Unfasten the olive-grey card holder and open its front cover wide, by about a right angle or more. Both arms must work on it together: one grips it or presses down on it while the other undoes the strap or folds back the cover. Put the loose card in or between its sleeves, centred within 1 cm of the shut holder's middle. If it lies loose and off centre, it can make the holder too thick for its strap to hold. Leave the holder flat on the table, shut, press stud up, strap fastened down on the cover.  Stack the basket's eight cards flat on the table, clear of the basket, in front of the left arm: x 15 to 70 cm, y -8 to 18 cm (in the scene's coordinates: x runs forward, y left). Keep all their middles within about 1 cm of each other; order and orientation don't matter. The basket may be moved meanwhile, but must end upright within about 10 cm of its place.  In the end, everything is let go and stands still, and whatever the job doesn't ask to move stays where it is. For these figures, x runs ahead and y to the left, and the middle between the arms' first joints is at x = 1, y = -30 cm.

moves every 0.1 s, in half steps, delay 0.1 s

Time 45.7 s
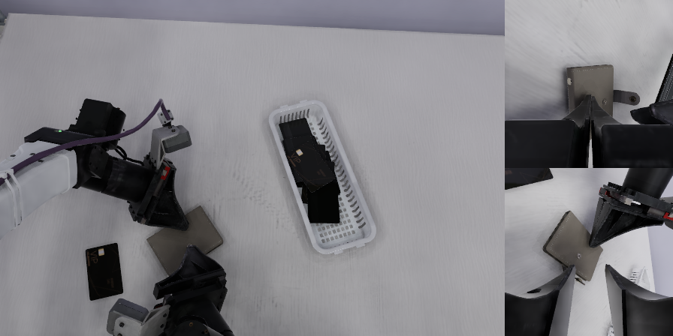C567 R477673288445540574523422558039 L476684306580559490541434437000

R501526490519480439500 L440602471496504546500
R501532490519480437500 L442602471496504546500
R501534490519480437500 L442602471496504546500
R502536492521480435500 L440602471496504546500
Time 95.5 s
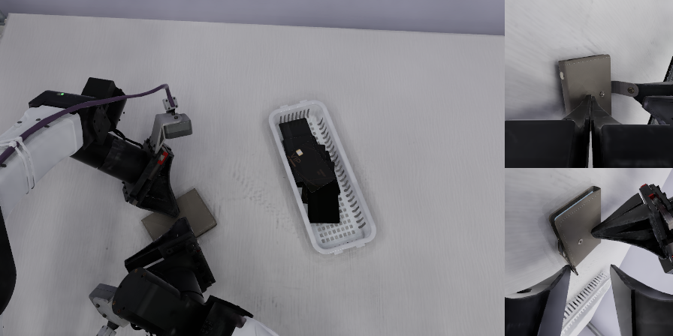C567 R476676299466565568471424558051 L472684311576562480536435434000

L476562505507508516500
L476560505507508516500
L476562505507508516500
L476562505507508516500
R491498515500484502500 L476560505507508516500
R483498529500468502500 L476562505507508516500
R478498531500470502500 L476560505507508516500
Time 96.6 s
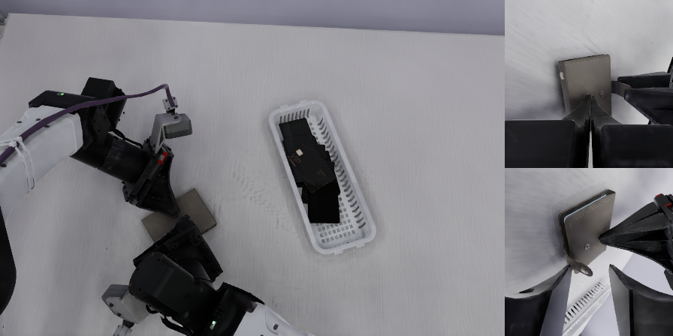C567 R477680301462569562461428557045 L472684311576562480536435434000

R454486540507496512492 L478560503507508516500
R452488545509496516489 L478560505507508516500
R450488549511496517494 L478560503507508516500
R456498542507496516495 L478560503507508516500
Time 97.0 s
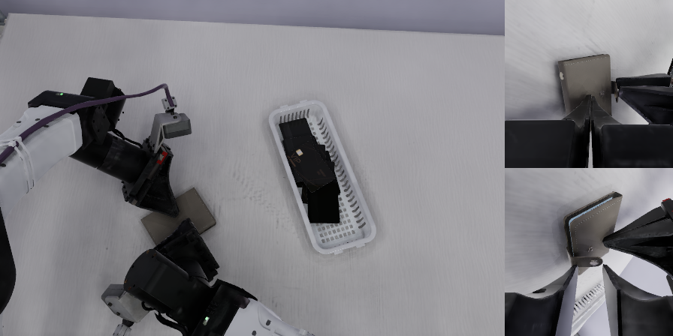C567 R476682301465571561458430557031 L472684312576562480536435434000

R460506538505494516500 L478560501505508516500
R460506538505494516500 L478560503505508516500
R464514534503494514500 L478560501505508516500
R466522530501494512500 L478560501505508516500
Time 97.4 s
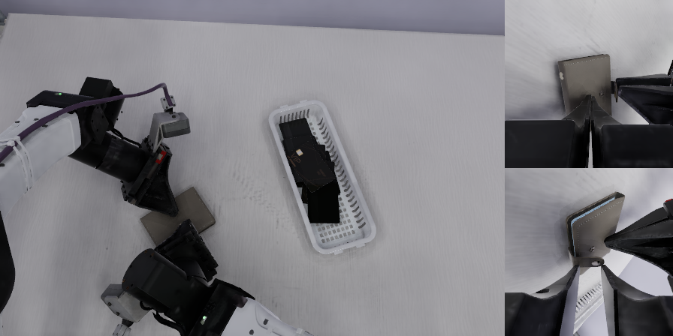C567 R476682301465572561457431557029 L472684312576562481537435434000

R468526530499494512500 L478560501505508516500
R467528528499494512500 L478560501505508516500
R471532528499494510500 L478558501505508516500
R473538525497494510500 L478560501505508516500
R473544523494494508500 L478560501505508516500
R475548521494494506500 L478560501505508516500
R477550521494494506500 L478560501505508516500
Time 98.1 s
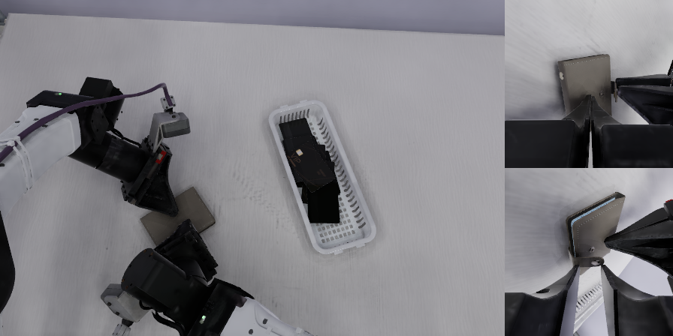C567 R476682302466572560456431558029 L472684312576562481537435434000

R477548521494494508500 L478560501505508516500
R477550521494494508500 L478560501505508516500
R479550519492494508500 L478558501505508516500
R488550507490494503500 L478560501505508516500
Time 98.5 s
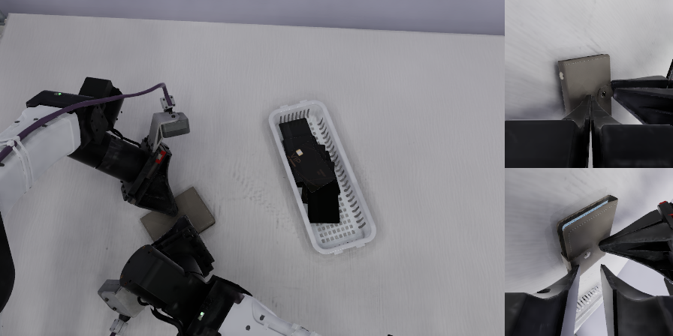C567 R474682304464569562458428556028 L472684312576562481536435434000

R494550502488494501500 L480560501505508516500
R496552500486494499500 L480560501505508516500
R496550500486494499500 L480560501505508516500
R496552498486494497500 L480560501505508516500
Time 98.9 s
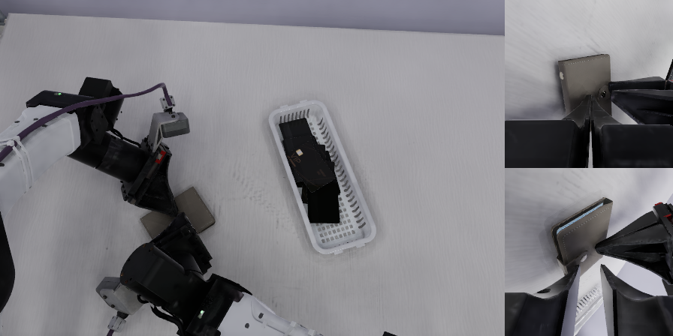C567 R474682305463568563459427555027 L472684312576562481536435434000

R496550498486494497500 L478560501505508516500
R496550498486494497500 L478558501505508516500
R498552498486494497500 L480560501505508516500
R498550496486494497500 L480560501505508516500
R496526496490494503500 L480560501505508516500
R494502496494494506500 L478560501505508516500
R494478496499494510500 L478560501505508516500
R494456494503496514500 L480560501505508516500
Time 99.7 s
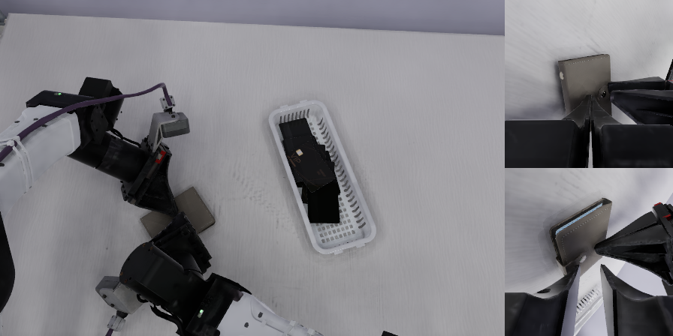C567 R473682305463568563459427555027 L472684312576562481536435434000

R499446488501502520500 L482530505505508518500
R505438484499508526500 L486502509507508518500
R505430484500514532500 L489478513507508518500
R509420482498522542500 L485456519503502518500
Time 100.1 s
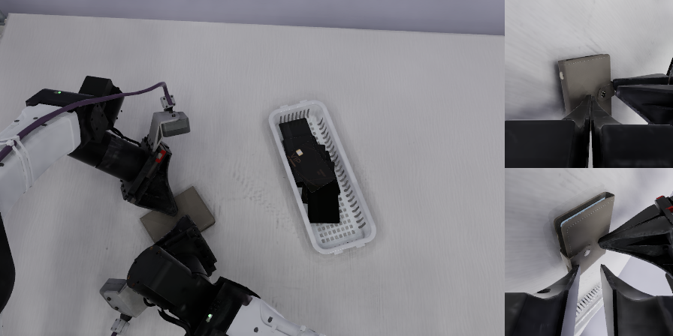C567 R476680303461568562463427557027 L471683312575564480537436433000

R511412475497528550500 L483434523501494514500
R515412473497530556500 L481438515493478514500
R519412475497534558500 L476448507485466517500
R527420483497536560500 L472452505483456519500
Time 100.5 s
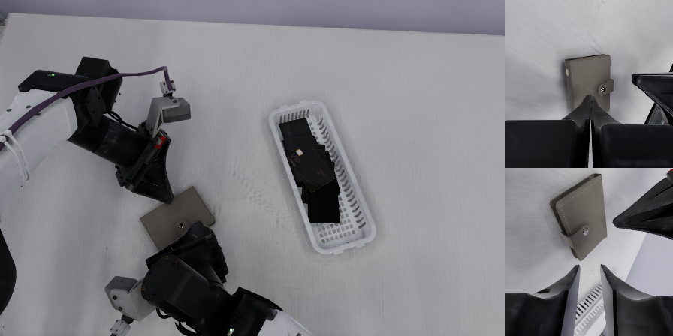C567 R481675299458565564481425564027 L470678316570569483544439434000

R540428490497538558500 L466448510485450519500
R552440501499540558500 L465450514487448519500
R565446513499540558500 L465454520487446519500
R571450524499542560500 L465458524489446519500
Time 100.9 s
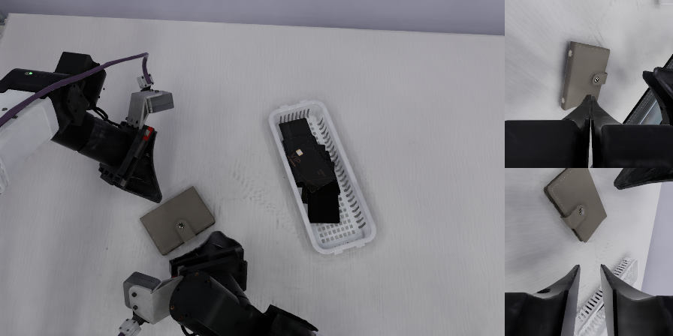C567 R490671294456559568510428569027 L465673315566574491564437456000

R578452532499542560500 L465460524489446519500
R574452532501540562500 L465460522489448519500
R570454530501538562500 L465458524489448521500
R567456527501534562500 L465458522489446521500
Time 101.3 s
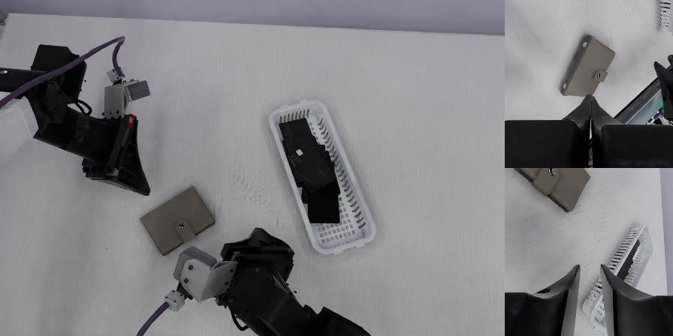C567 R504670297460554574535434567027 L461670317561579498576440476000

R565456527501534562500 L463456524491446520500
R565456527501532562505 L473458521497460516500
R563456527501532562505 L481464517503474510500
R565458525501530560505 L489470515506486506500
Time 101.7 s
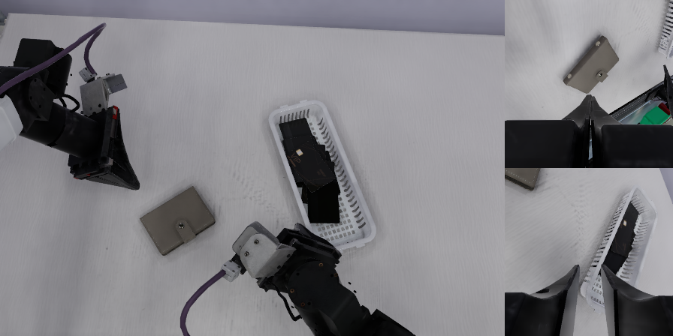C567 R519670299464548580561447559030 L457668318554584503584446498000

R565462523501530560500 L493472514508492504500
R565462523501530558500 L493472512510496503500
R565464525501528558500 L493472512510498503500
R559464523503526554500 L495472512510498501500
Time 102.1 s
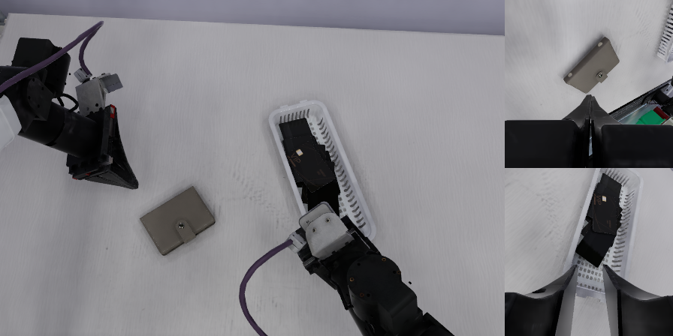C567 R533670301470544584581465547033 L457668319552585504585448502000

R549466521505522550500 L495478512508498502500
R535466518504516544500 L496488506
R515466515508508534500
R511464515507506528500
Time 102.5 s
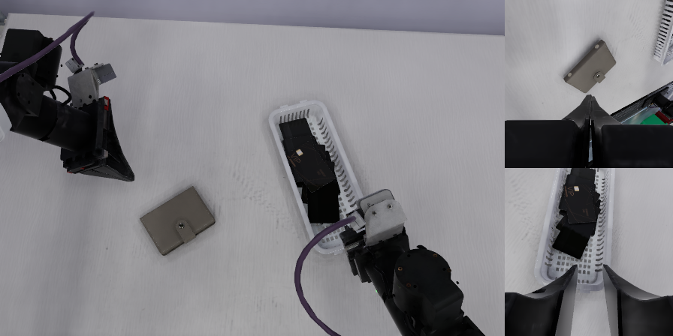C567 R544670303474542587592482536033 L456664320552585509586448501000

R509466514509506524500 L502504498
R513466513509506522500
R515468513509506520500
R511468513509506520500
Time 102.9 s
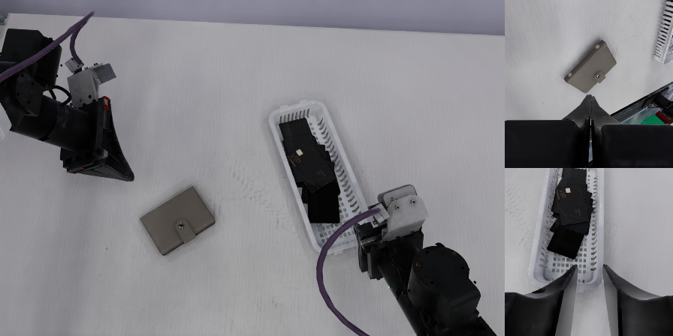C567 R547670304475541588595491531033 L456664320551585509586448501000

R509468514511504517500
R509470514511504517500
R511470511511504515500
R505466514511502513500
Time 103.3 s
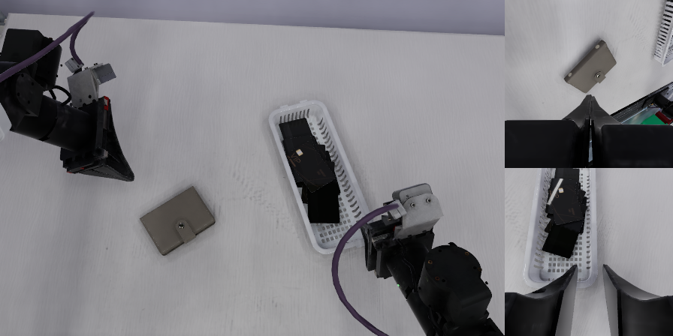C567 R550671304476541588596496528033 L456664320551585509586448501000

R497464514513500511500
R493464512513498509500
R493466512512498507500
R495466512512498507500
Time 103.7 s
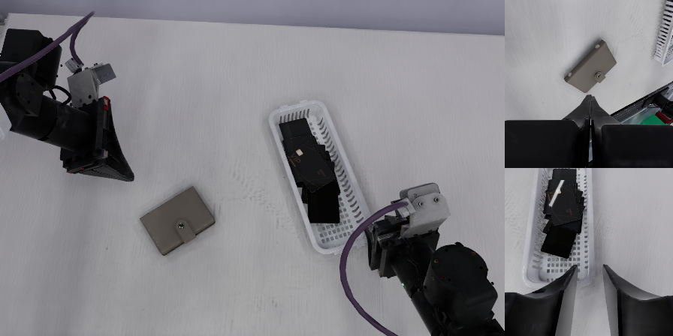C567 R551670304476541588596499527033 L456664320551585509586448501000

R495466512512500505500
R497468512512500505500
R497476510510500503500
R496486508506500502500
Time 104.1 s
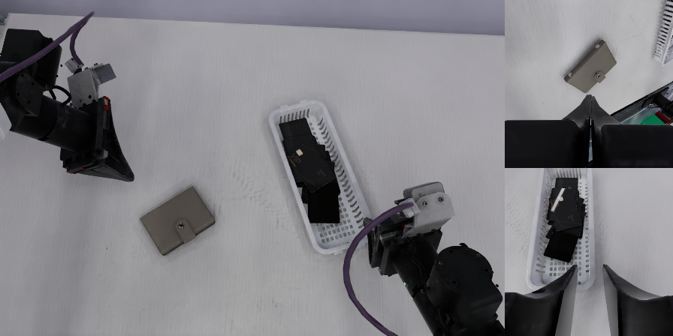C567 R551668305475537589596500527033 L456664320551585509586448501000

R498494504
hold
hold
hold
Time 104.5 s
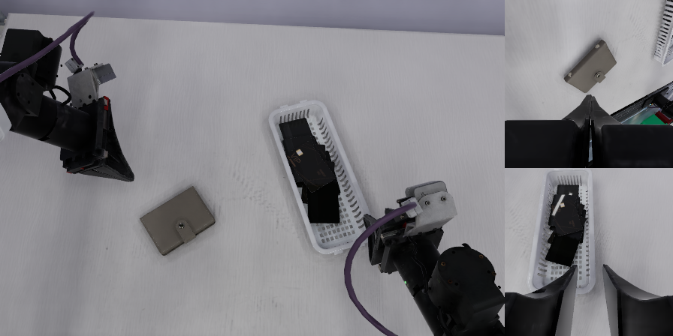C567 R550666306475535590596500527033 L456664320551585509586448501000

R499516520500498500500
R498528534
R498530536500496500500
R496522534
R492502536508494502500
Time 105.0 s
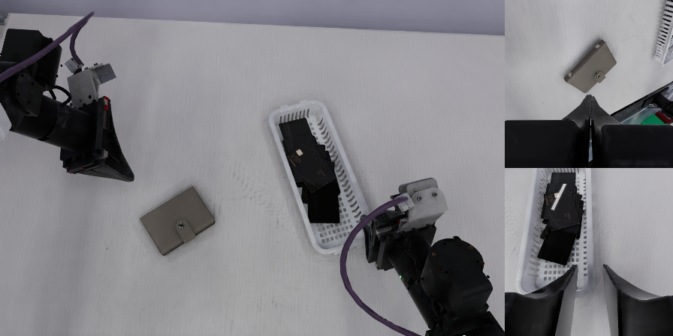C567 R551673307475539588596501527033 L456664320551585509586448501000

R492494532510496501500
R493502524508496500500
R497504516508498500500
R497508514506498498500
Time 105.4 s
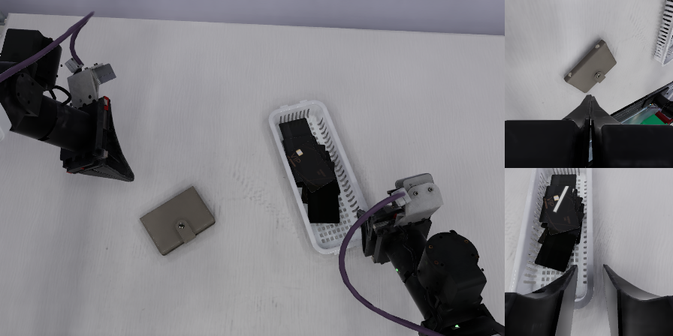C567 R550675310474537589596502528033 L456664320551585509586448501000

R498508508
R500512506
R500514504
R502522502
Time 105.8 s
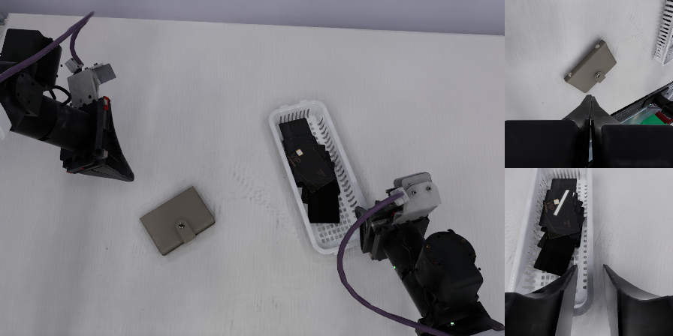C567 R550675312473535590596502528033 L456664320551585509586448501000

R502526500
R502520498
R504516496
R504514494500498496467
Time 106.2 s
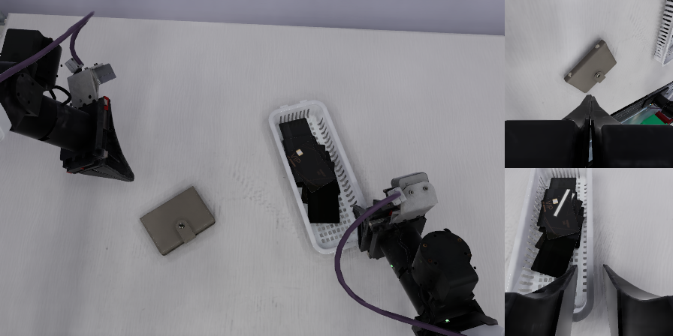C567 R549677313473535590596502528033 L456664320551585509586448501000

R504514492498498496467
R504516492498498496479
R505518490496498496493
R505518490496498496493
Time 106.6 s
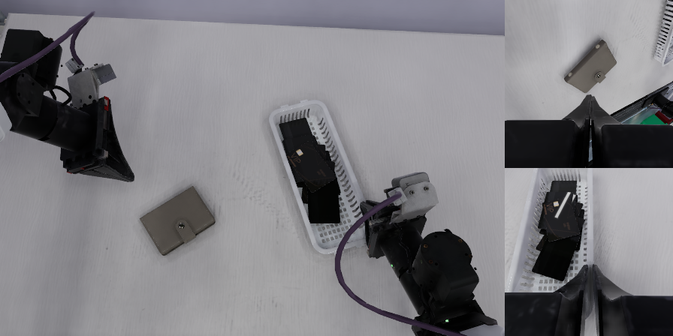C567 R549677313473533590596502528008 L456664320551585509586448501000

R506518492496498496493
R504518492494500496493
R504518492494500496493
R504518492492502496493
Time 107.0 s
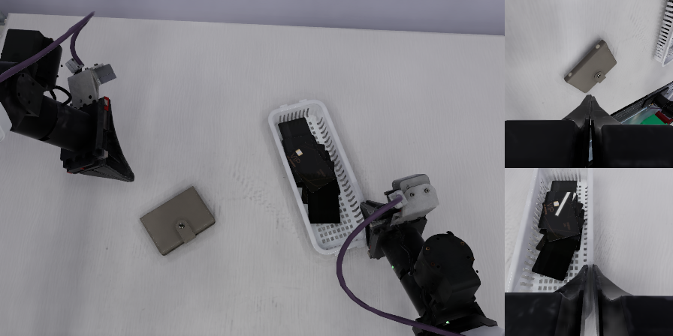C567 R549676313472532590596501530008 L456664320551585509586448501000

R506518492492502496493
R504518492492502496493
R504518492492500496493
R502518492492500496493
R502516492494500496493
R502516492494500496493
R502492492494500498493
R502466492494500498493
R502440494494500498493
R500416502
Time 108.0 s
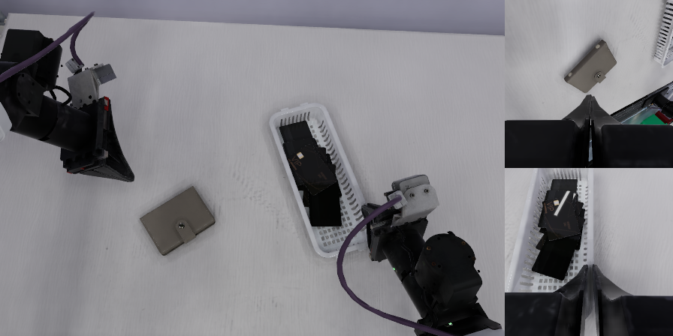C567 R550676311472536589595500530008 L456664320551585509586448501000

R497394514
R493378522510500503493
R491390526516502505493
R492402530520502507493
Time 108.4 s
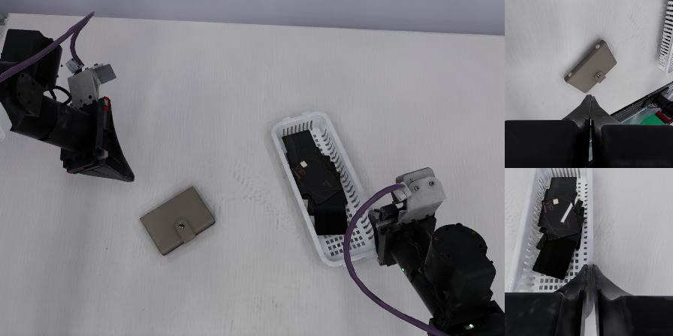C567 R551671308473545585595500530008 L456664320551585509586448501000

R490414535524502509493
R490414539529502511493
R488414539529502511493
R488414539529502511493
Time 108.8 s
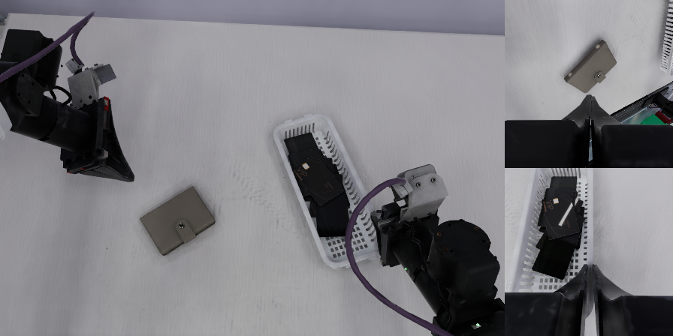C567 R551670307474548584595500530008 L456664320551585509586448501000

R488416539529502511493
R490424537527502511493
R491442526522500509493
R493464518516500507493
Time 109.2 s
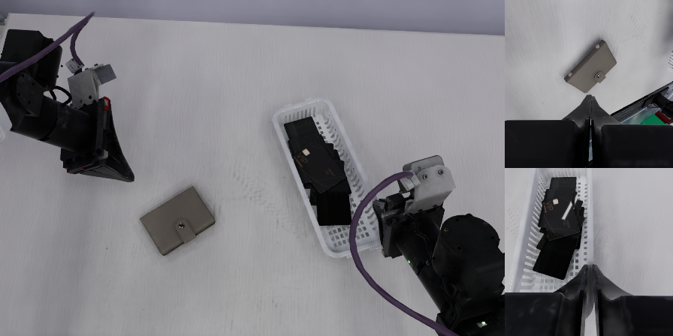C567 R551664310474541587596499529008 L456664320551585508586448501000

R495478512510500505493
R496486508506500504493
R498494504
hold
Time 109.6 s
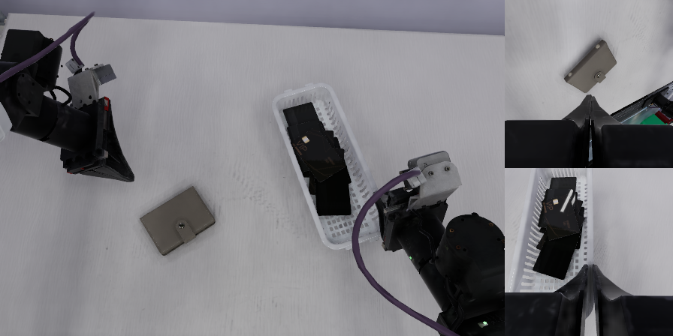C567 R550660312473536589596500529008 L456664320551585508586448501000

hold
hold
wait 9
R488500503500498500493 L488498503498490502500
R474496507500494500493 L476496503494480506500
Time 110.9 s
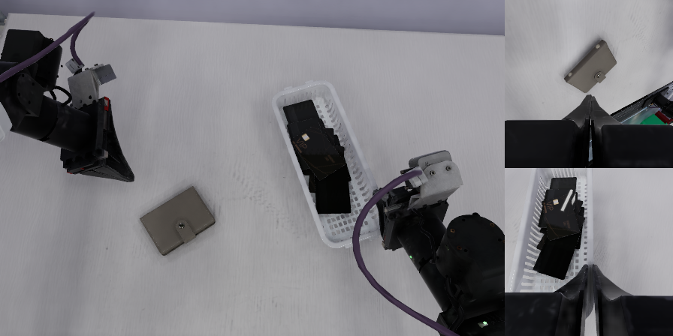C567 R550659312473535590596500529008 L456664320551585508586448501000

R453488514500490500493 L468494506491470511500
R433484520498484500493 L458492508489464515500
R421480522498482500493 L454488508489462517500
R417484520496482498493 L454486508491462516500
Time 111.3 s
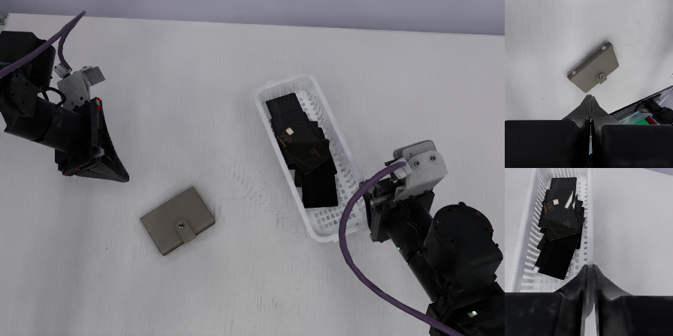C567 R541655316466533588593500536008 L452665320547588509586452517000

R437496511494486498493 L464484508495470514500
R434504509492486496493 L464480508495470514500
R433506512492484496493 L462476508495470514500
R440508511492486496493 L466474510499474514500
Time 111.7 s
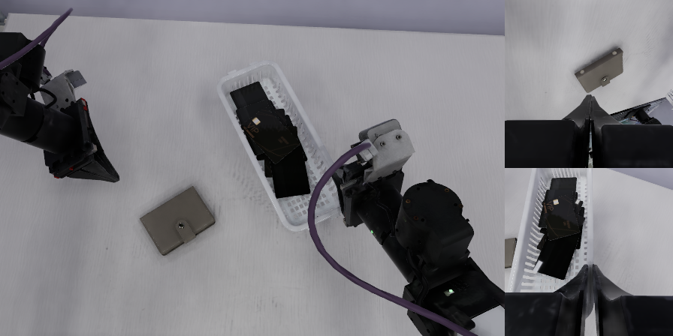C567 R532652319460532586591500542008 L449666321542590509585457530000

R433510512494482496493 L463472512499472514500
R429512512494478496493 L463470514501472514500
R429514512494476496493 L465468516501474514500
R419516512496472496493 L463468516501472516500
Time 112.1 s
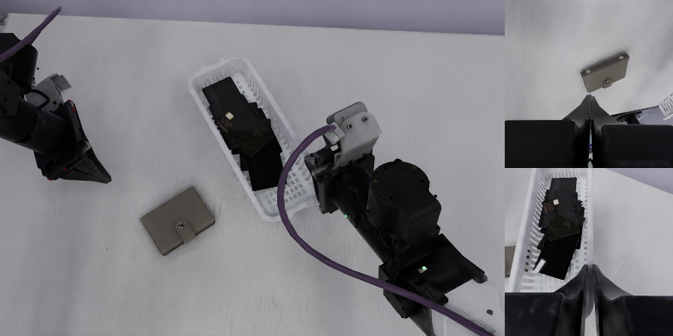C567 R522651323454533583588500548008 L445667320537593508583463542000

R414518510496468496493 L463468516501470516500
R418518508496470496493 L465470514501472514500
R412518509496468496493 L461470512499472514500
R410518507498466496493 L459468514499470516500
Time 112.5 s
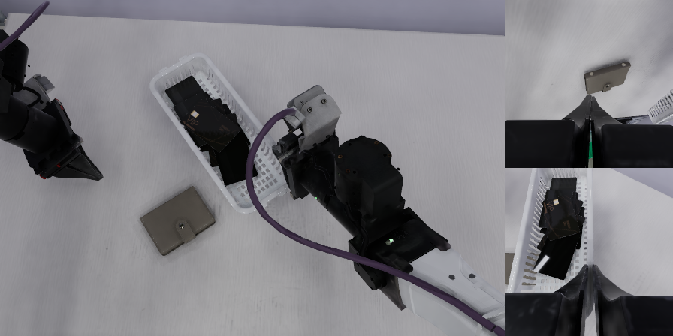C567 R510652327445533577582501558008 L442666321532594509579469553000

R418516504498468494493 L463470514499474516500
R414518504498466494493 L462476510497472516500
R412520505496466494493 L460478508495470516500
R418520504496468494493 L462482508495472516500
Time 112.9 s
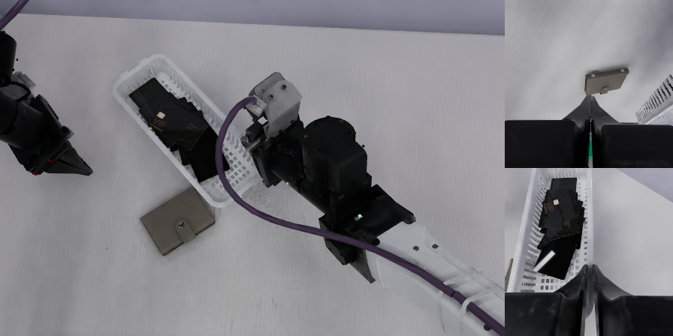C567 R498652331436533570574501567008 L438664322526596510574474562000

R414522502496466494493 L458482510495470516500
R414526498496464494493 L458486510493470516500
R420524498496466494493 L460488510493472514500
R416526498496466494493 L458490508493472516500
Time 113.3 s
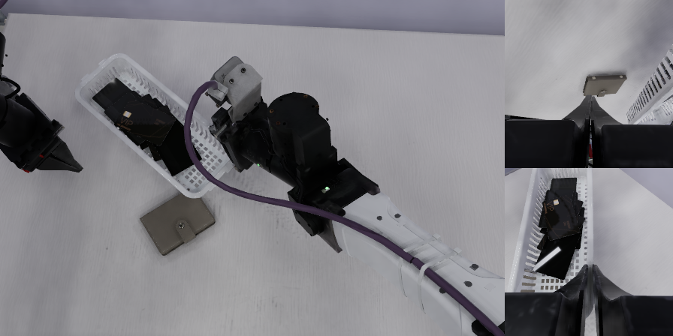C567 R486652336428532561565500576008 L434662323521597509566479572000

R414526496494464494493 L458492506491470516500
R420524496494466494493 L462490506493472516500
R416526494494466494493 L460490508493472516500
R415532492494464492493 L458490506491470516500
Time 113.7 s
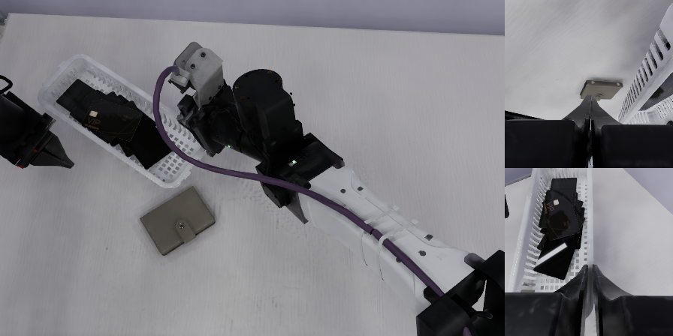C567 R474653340421532552555500583008 L431662324516598508558485580000

R421532492494466492493 L460490506491472516500
R419538490492464492493 L462492506491470516500
R419544488491462490493 L464492504489468519500
R431542486491466490493 L468494502491472516500
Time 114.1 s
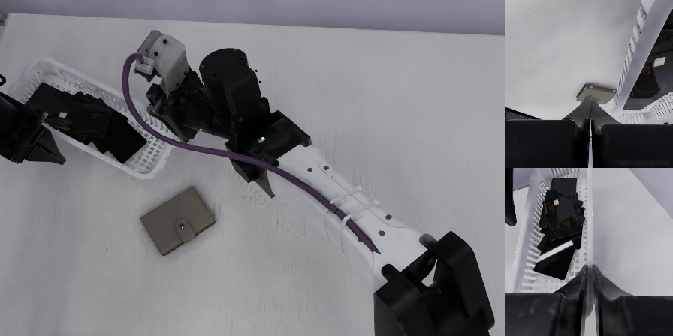C567 R461653344415531543544499590008 L428661325511599505548491587000

R449560479489472491493 L468494504491470518500
R466580468487478489493 L470496504489466519500
R478596469487482491493 L477502511491474516500
R487604473492486492493 L485508517495482514500
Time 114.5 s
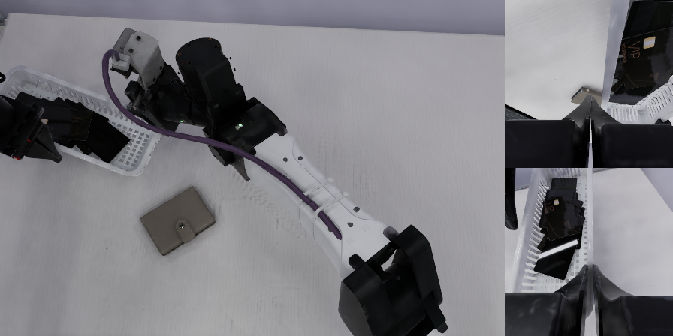C567 R454658346412532535536499593008 L426661326506600501537497593000

R491606474494488494493 L503518518497490512500
R491602474496488496493 L515520519499494510500
R491582478498490498493 L515514519501496510500
R491564478498490498493 L521514525505498510500
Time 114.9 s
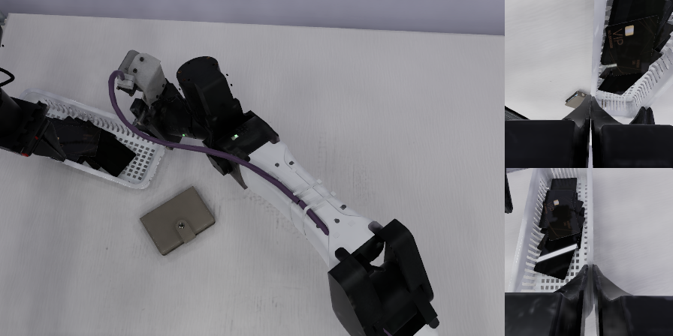C567 R453669345412535533535501594008 L427665327504600497532502595000

R491546478498490498493 L520512529507498510500
R491534478500490500493 L518512529507498510500
R491532478500490498493 L509508528507498510500
R493536476498490498493 L507506526507498510500
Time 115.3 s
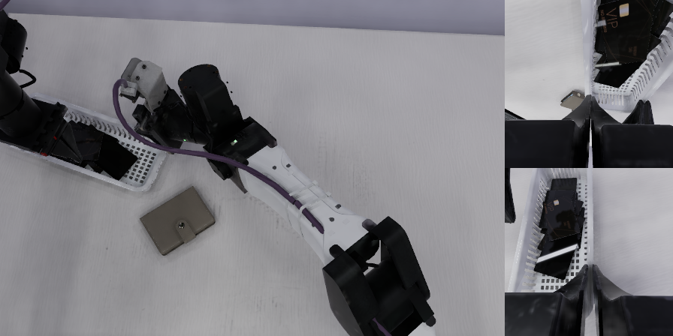C567 R453672346412534533535500594008 L431668328504600495532503595000

R495540474496490496493 L503502524507498510500
R495542474496490496493 L505502524507498510500
R495544474494490496493 L507504524507498510500
R495544474494490496493 L507504524507498510500
